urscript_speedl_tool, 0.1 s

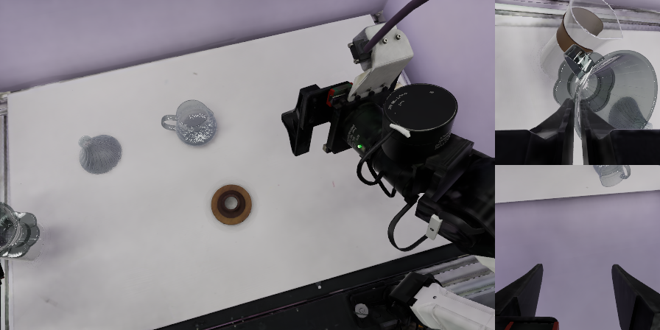R 100 422 234, -43 39 81, -90 -17 -39, 89. L -468 586 27, -66 74 17, -24 -42 87, 5. Camera 781, 0 95 32, 100 0 0

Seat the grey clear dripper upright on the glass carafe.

speedl(in_tool([0.000, 0.000, 0.000, 0.00, 0.00, 0.00]), a=5) # right
rq_move(0) # right
speedl(in_tool([0.000, 0.000, 0.000, 0.00, 0.00, 0.00]), a=5) # left
rq_move(255) # left
